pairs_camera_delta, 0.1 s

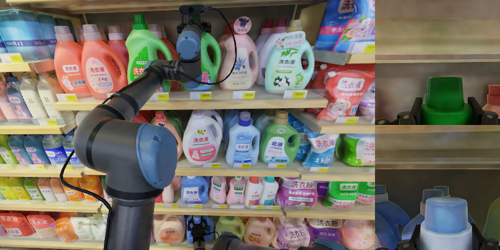R 66 643 1178, -3 -54 84, 100 -7 -1, 58. L 38 -455 744, 13 -69 71, 99 5 -13, 58. Camera 1388, -3 -88 -47

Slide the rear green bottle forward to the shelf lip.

R: position x=+0 y=+0 z=+0 grip=-40 | L: position x=-3 y=-6 z=-11 rotation rx=+0.8 ry=+0.4 rz=-0.8 grip=-41
